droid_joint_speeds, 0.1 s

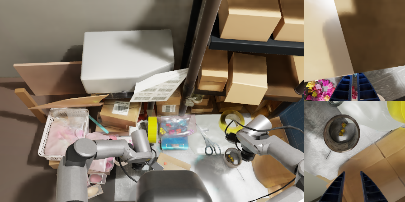R joints -59 -80 74 -93 107 -72 68, 344 -458 133, -2 -27 -96, 83 -54 13, 30. L joints -74 27 -94 -79 -108 -61 -40, 340 44 16, 0 0 -100, -83 56 0, 8. Camera 0 25 1307, 47 -2 -88, -2 -100 2

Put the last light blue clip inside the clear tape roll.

[0.00, 0.00, 0.00, 0.00, 0.00, 0.00, 0.00, 0.71, -0.16, 0.25, 0.09, -0.33, 0.12, -0.14, -0.03, 1.00]
